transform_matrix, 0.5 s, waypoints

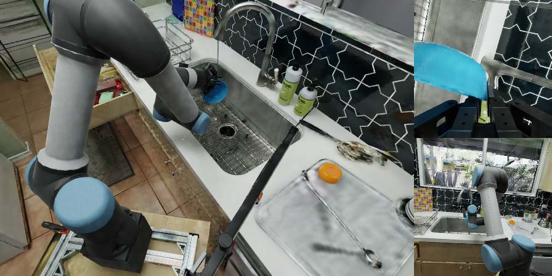R 623 -238 141, 65 -60 -46, 49 -13 86, 7. Camera -179 -315 734, 63 10 -77, 15 -99 0
matrix: 0.579 0.487 0.654 0.623 0.788 -0.130 -0.601 -0.238 -0.207 0.864 -0.459 0.141; gripper: 0.007

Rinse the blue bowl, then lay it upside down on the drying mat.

matrix: 0.914 -0.204 0.351 0.537 0.187 -0.557 -0.810 -0.273 0.360 0.805 -0.471 0.136; gripper: 0.000
